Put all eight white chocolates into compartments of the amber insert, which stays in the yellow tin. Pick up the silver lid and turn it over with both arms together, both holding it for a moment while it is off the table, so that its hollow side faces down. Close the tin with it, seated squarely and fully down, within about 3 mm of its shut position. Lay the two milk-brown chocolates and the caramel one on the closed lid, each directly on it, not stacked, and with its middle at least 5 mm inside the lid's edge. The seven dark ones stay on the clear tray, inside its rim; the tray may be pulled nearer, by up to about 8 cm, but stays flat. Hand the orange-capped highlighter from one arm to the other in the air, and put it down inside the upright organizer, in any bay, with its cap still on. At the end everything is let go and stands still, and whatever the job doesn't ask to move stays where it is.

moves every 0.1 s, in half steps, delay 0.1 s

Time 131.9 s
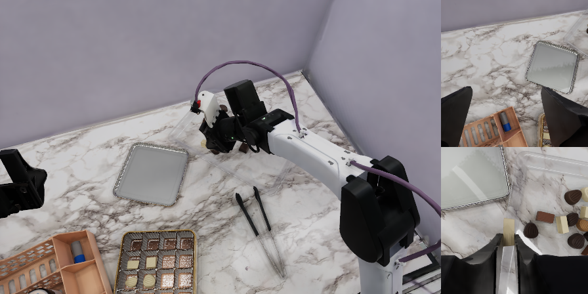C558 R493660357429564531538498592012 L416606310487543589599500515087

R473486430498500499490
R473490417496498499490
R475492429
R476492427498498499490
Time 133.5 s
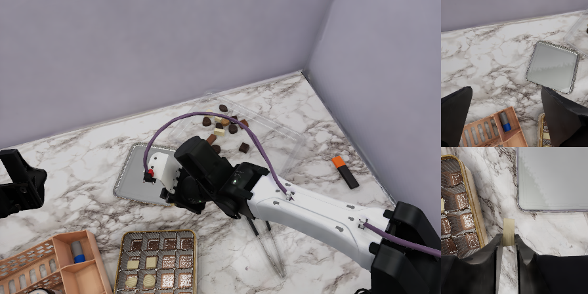C558 R476657314429569516519497598012 L416606310487543589599500515087

R487508424498492499490
R486512411496490499490
R487510424496492499490
R489508425497490501490
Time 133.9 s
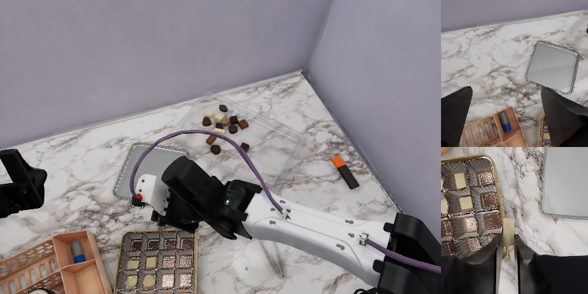C558 R472658302429570510511497599012 L416606310487543589599500515087

R493508426497492501490
R494510411498488499490
R491504425497492501490
R494506429497492501490
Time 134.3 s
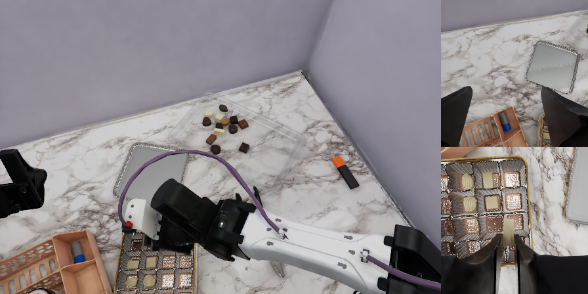C558 R471659293430571505505497600012 L416606310487543589599500515087

R501510441497494501490
R503514442498494499490
R500512443
R501508454497496501490
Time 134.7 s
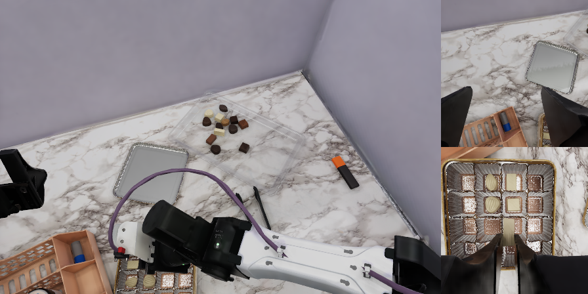C558 R469660282430572500497497600012 L416606310487543589599500515087

R504516470498500499490
R506520483496502499490
R506524487
R507530485495502496490
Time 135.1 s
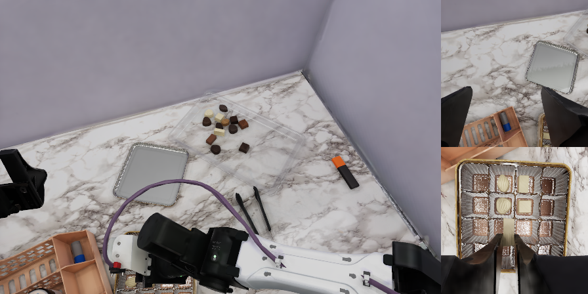C558 R469660278431572498494497600012 L416606310487543589599500515087

R506534483496502494490
R506536483496502494490
R506540483496502494490
R507540485496502494490
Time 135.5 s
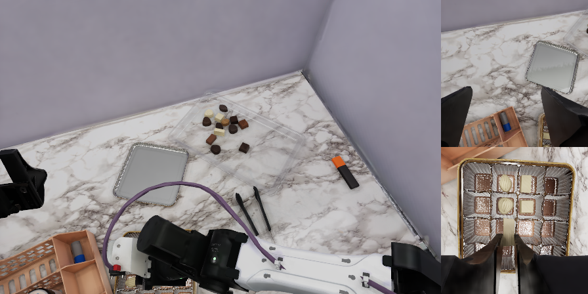C558 R469661277431573498494497600012 L416606310487543589599500515087

R508540490496504494490
R507538492496504494490
R507536492496504494490
R505536491496504494490
R505536491496504494490
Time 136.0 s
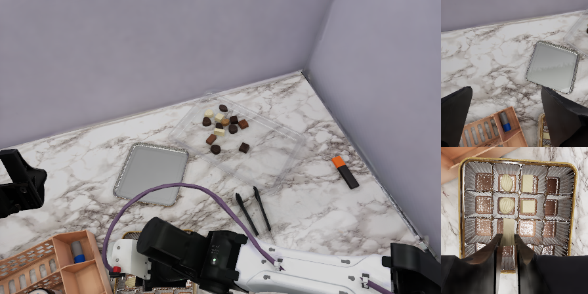C558 R469661276431573498494497600012 L416606310487543589599500515087

R505534491496502494490
R504526495497502495490
R503514499
hold
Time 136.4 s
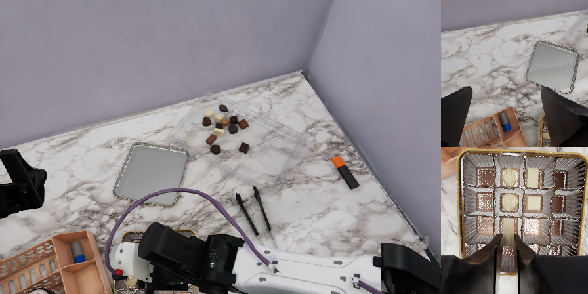C558 R470666275433575497495499600012 L416606310487543589599500515087

hold
hold
hold
hold
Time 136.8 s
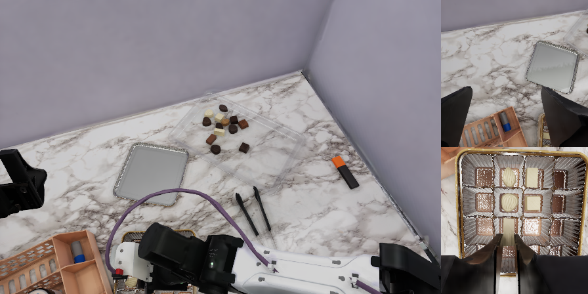C558 R469666275433574497495499600012 L416606310487543589599500515087

R501510496499500497490
R501524492496500494490
R501522492496500494490
R503528492496500492490
R503526497498500493490
R503526497498500493490
R504528499498500493490
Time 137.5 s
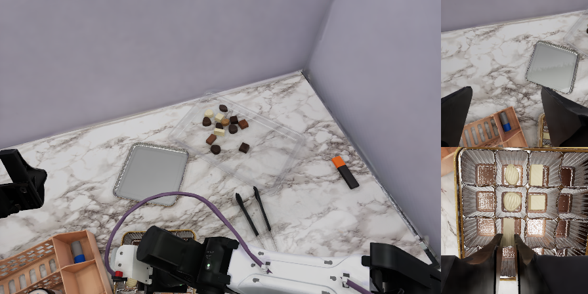C558 R469669274435576496495501600012 L416606310487543589599500515087

R504522499497500495490
R502520501497500495490
R502520501
R502522501497500495490
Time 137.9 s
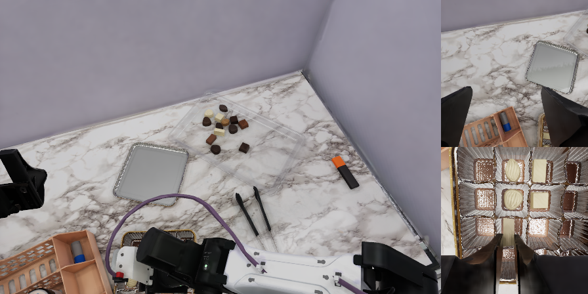C558 R470672274437578496495501600012 L416606310487543589599500515087

R502524501
R501518503
R501512503
R501508503
